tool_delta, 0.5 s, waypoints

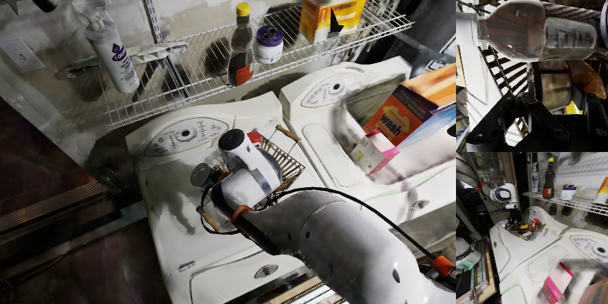R 101 819 308, 28 96 -3, -52 17 83, 49. Camera 909, 0 87 50, 100 0 0

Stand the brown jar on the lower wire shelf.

R500499499500500500460
